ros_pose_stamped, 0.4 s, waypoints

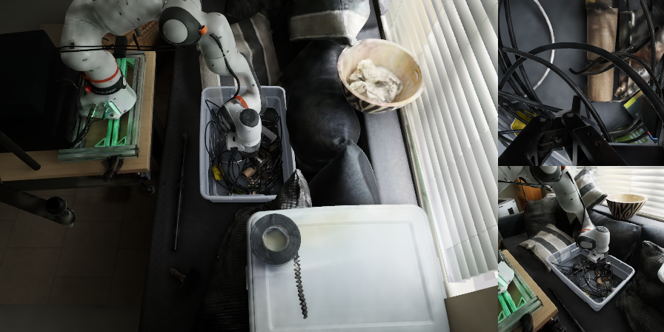R 506 -196 -213, 0 0 -100, 69 -72 0, 60. Camera 472 -891 1128, 2 45 -89, 100 -6 -1
pose: {position: {x: 0.5055, y: -0.1960, z: -0.2127}, orientation: {x: -0.928, y: -0.373, z: 0.001, w: 0.001}}
gripper: {position: 0.0596}

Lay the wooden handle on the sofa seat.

pose: {position: {x: 0.5050, y: -0.1947, z: -0.2412}, orientation: {x: -0.927, y: -0.375, z: 0.002, w: 0.000}}
